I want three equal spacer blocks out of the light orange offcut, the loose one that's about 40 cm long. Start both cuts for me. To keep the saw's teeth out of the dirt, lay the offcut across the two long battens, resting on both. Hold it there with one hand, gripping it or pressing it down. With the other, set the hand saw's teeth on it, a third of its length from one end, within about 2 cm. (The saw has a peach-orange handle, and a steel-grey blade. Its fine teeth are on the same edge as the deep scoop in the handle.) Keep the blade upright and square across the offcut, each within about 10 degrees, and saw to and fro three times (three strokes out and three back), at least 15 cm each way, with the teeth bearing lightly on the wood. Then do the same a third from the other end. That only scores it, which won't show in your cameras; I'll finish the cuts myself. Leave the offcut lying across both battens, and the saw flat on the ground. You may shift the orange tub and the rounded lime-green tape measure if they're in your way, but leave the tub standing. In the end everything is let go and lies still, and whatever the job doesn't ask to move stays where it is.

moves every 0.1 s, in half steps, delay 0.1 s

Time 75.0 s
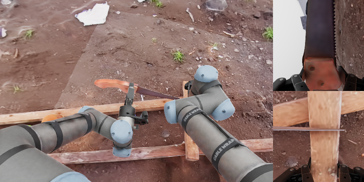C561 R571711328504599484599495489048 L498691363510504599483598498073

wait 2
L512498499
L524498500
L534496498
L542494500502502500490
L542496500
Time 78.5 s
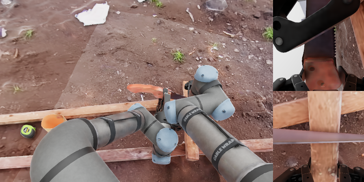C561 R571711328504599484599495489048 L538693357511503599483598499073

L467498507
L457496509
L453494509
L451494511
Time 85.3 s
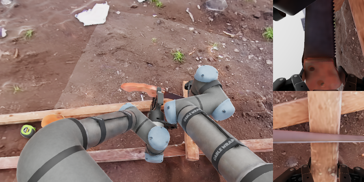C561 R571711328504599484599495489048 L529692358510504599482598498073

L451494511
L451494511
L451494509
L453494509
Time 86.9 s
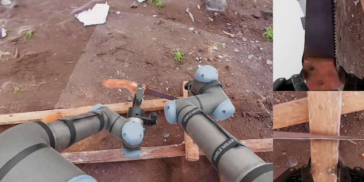C561 R571711328504599484599495489048 L506691363510504599482598498073

L451494511502498500490
L451494511
L453494511
L477494506
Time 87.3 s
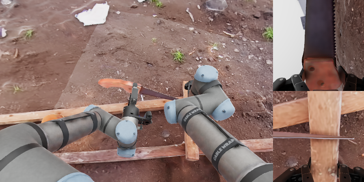C561 R571711328504599484599495489048 L501691364510504599482598498073

L498496502
L520496498
L534498495
L542498494
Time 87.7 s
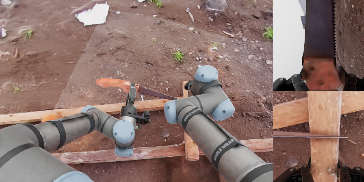C561 R571711328504599484599495489048 L500691364509503599482598498073

L544500493
L546500493
L548500493
L548500493
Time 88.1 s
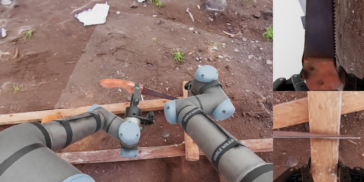C561 R571711328504599484599495489048 L506691363509503599482598498073

L548500493
L548500493
L548500493
L548500493
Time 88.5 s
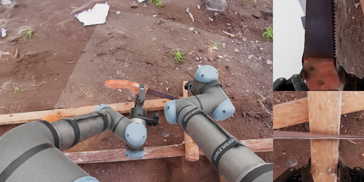C561 R571711328504599484599495489048 L511691362509503600482598498073

L548500493
L546500493
L548500493
L548502493
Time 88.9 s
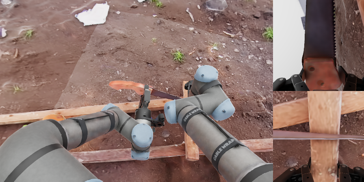C561 R571711328504599484599495489048 L516691361509503600482598498073

L550502493
L550502493
L548502493
L548502493
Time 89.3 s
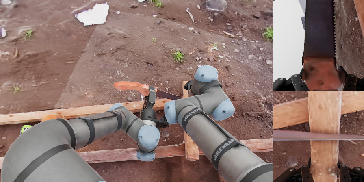C561 R571711328504599484599495489048 L523692360509503600482598499073

L548502493
L548502493
L550502493
L548502493
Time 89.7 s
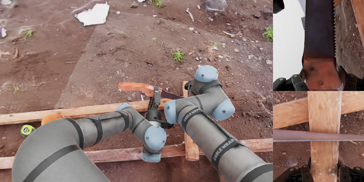C561 R571711328504599484599495489048 L528692359509503600482598499073

L548502493
L548502493
L548504493
L549504491
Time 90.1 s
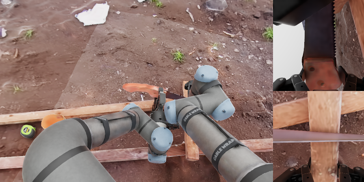C561 R571711328504599484599495489048 L533692358509503600482598499073

L547504491
L524502496
L500500500
L478498504
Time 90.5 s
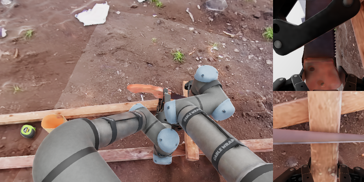C561 R571711328504599484599495489048 L538693357509503600482598499073

L465496508
L457494511
L453494511
L453494511
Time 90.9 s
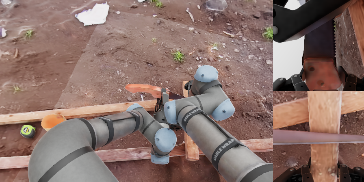C561 R571711328504599484599495489048 L534692357510503599482598499073

L451494511
L449494511
L451494511
L451494511
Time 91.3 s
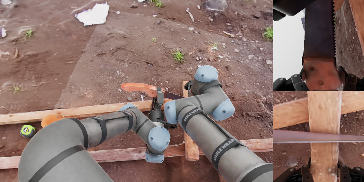C561 R571711328504599484599495489048 L529692358510503599482598498073

L451494511500498500490
L451494511
L451494509
L453494509
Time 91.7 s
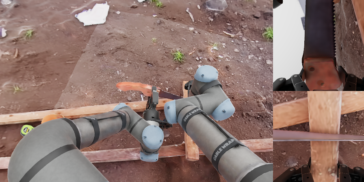C561 R571711328504599484599495489048 L523692360509503600482598498073

L453494509
L451494511
L451494511
L451494511
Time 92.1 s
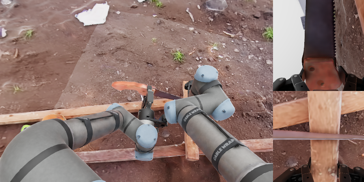C561 R571711328504599484599495489048 L517692360509504600482598498073

L453494511
L453494511
L451494511
L451494511
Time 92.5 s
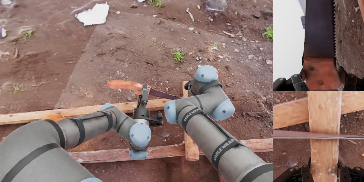C561 R571711328504599484599495489048 L513691361509504600482598498073

L451494511
L453494509
L453494509
L453494509
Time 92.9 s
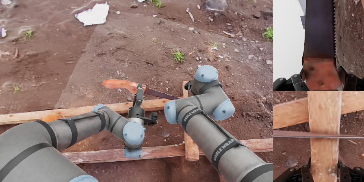C561 R571711328504599484599495489048 L506691363509504600482598498073

L455494511
L457494511
L459494510
L463494508
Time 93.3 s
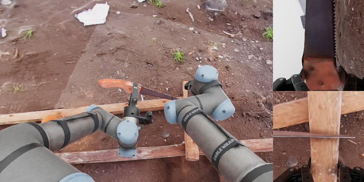C561 R571711328504599484599495489048 L501691364509504600482598498073

L473494507
L477462506
L481430506
L484434506
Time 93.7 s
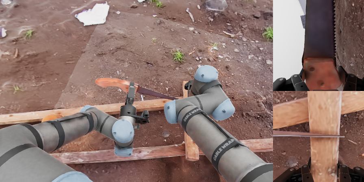C561 R571711328504599484599495489048 L498689364509504600482598498073

L490446505
L494464505
L496478504
L498486504
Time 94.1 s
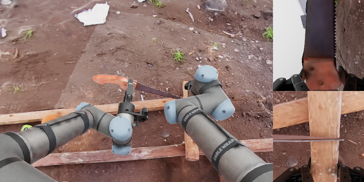C561 R571711328504599484599495489048 L496683364509504600482598498073

L498490504
L500492502
L500496502
hold
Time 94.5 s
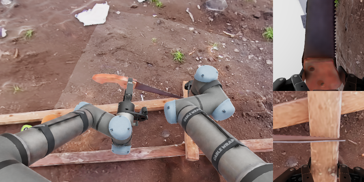C561 R571711328504599484599495489048 L496682365509503600482598498073

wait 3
L494508503490496499490
L488514505480494498490
L479524508464490498490
L473528511453488497490
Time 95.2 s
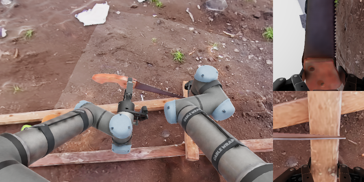C561 R571711328504599484599495489048 L496683365507508599483598493073

L475524511459490496490
L471524511455488497490
L471526511451488497490
L475522509459490496490
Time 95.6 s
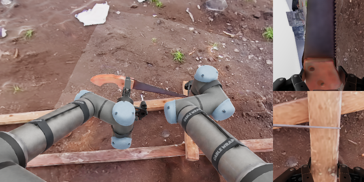C561 R571711328504599484599495489048 L493686367503526596485595474073

L473526509455490497490
L471528509453488497490
L477524506459490496490
L475526509455490497490
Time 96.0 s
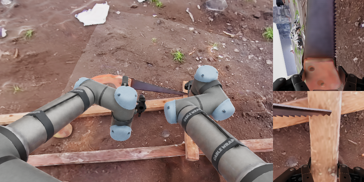C561 R571711328504599484599495489048 L489689368499544590488589456073

L473528509451488497490
L477524506459490496490
L473528509455490497490
L471530509453488495490
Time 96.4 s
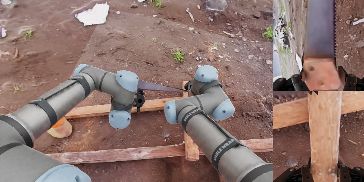C561 R571711328504599484599495489048 L486692370496559580491580441073

L477524506459490496490
L475526507455490497490
L473528507451488497490
L477524506459490496490
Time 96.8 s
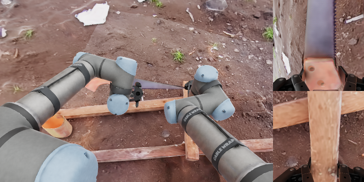C561 R571711328504599484599495489048 L483695371494573568495568427073

L475526507455490497490
L473528507451488497490
L477524506459490496490
L477528506457490496490
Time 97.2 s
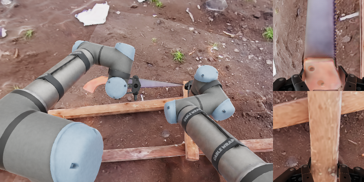C561 R571711328504599484599495489048 L480698372493584553500553415073

L477530508457490496490
L479532508462490498490
L481536508464492500490
L485540508466492500490
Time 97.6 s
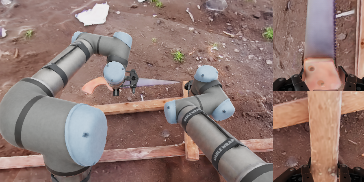C561 R571711328504599484599495489048 L478701373492591540503540409073

L487542509468492499490
L489544509470492501490
L489546509472494501490
L491546509474494503490
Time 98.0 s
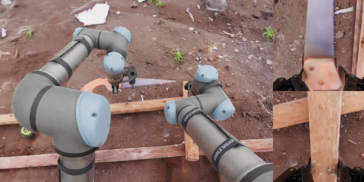C561 R571711328504599484599495489048 L476706374491596527506528404073

L493548509476494502490
L493548511476494502490
L495548511478494502490
L495548511478494502490
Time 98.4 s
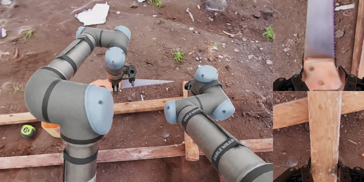C561 R571711328504599484599495489048 L475712376490598517508518402073

L495548509478496502490
L495548509478496502490
L495548509480496502490
L497548506482496502490
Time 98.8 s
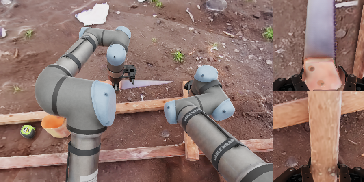C561 R571711328504599484599495489048 L475718378488599508510509401073

L497548506486496501490
L496548504488496501490
L498550502490498501490
L498548500492498501490
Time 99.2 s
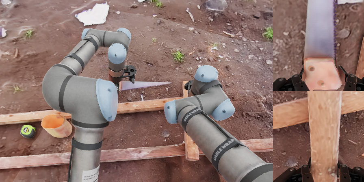C561 R571711328504599484599495489048 L475723378488599503511504401073

L498546500
L498542498
L500532498
L500522498
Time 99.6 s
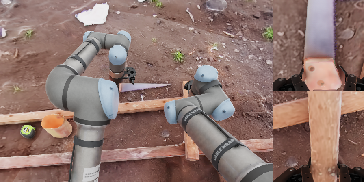C561 R571711328504599484599495489048 L474729379488599500512502401073

R502500498500500500525 L500514498498500500515
R502500498500500500525 L500508498498500500515
R502500498500500500525 L500506496498500500515
R502500498500500500525 L500504498500500500515
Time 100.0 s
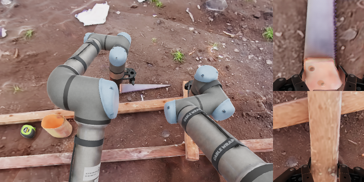C561 R571711327504599484599495490055 L474730379488599500512501401073

R502500500500500500518 L500500498500500500515
hold
hold
hold
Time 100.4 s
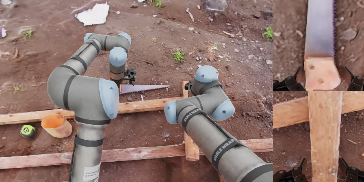C561 R571711327504599484599495490073 L474731378488599499512501401087

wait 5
R498484502 L500486500
R498470504 L500470500
R497434510 L502436500
R496406517 L502406500
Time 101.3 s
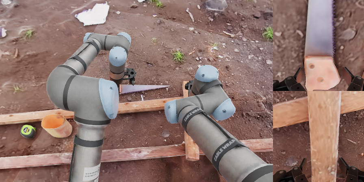C561 R571709328504599484599494490073 L474728378488599500512501401087

R494378521 L502378498
R493358525 L504358498
R494386519 L502386498
R495418513 L502420498
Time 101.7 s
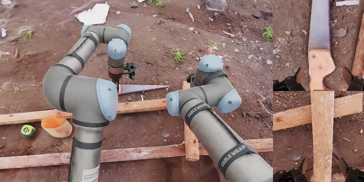C561 R571697330504599484599494490073 L474716378488599500512501401087

R497452506 L502454498
R498476504 L502476498
R498488502 L502488500
R498494502 L502494500
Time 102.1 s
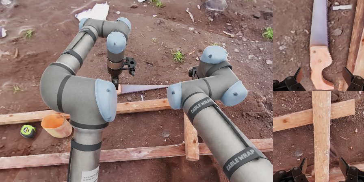C561 R570689331504599484599494489073 L474708378488599500512501401087

hold
hold
R500504500
R500504500
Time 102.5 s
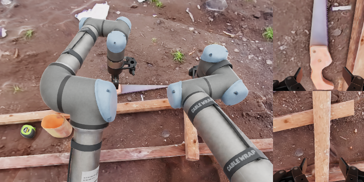C561 R570688331504599484599495490073 L475708378488599500512501401087

R500504500
R500504498
R500504498
R500504498
hold
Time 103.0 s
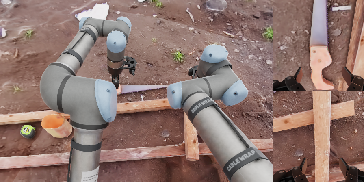C561 R570688331504599484599495490073 L475708378488599500512501401087

hold
hold
hold
hold
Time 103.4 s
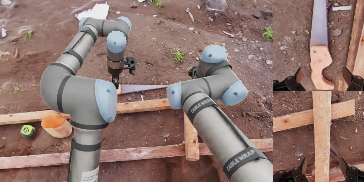C561 R570689331504599484599494490073 L475708378488599500512501401087

hold
hold
hold
hold
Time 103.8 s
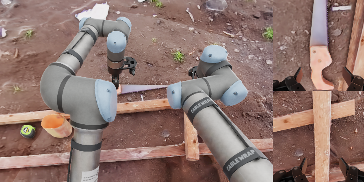C561 R570689331504599484599494490073 L475708378488599500512501401087

hold
hold
hold
hold
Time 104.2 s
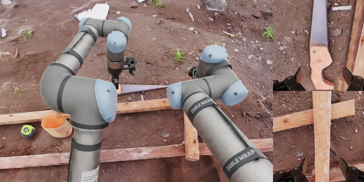C561 R570689331504599484599494490073 L475708378488599500512501401087

hold
hold
hold
hold
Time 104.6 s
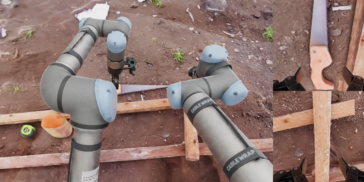C561 R570689331504599484599494490073 L475708378488599500512501401087

done
